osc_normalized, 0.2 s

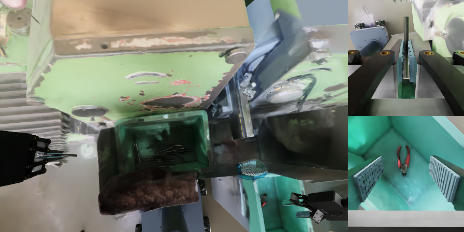R 183 -478 239, -28 30 -91, 71 70 1, 62. L 473 306 540, 1 -6 -100, 99 -13 2, 5. Camera 459 26 1037, 18 -6 -98, -8 -100 5

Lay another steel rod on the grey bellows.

[0.000, 0.000, 0.000, 0.000, 0.000, 0.000, -0.50, 0.074, 0.303, -0.165, 0.003, 0.000, 0.066, 1.00]
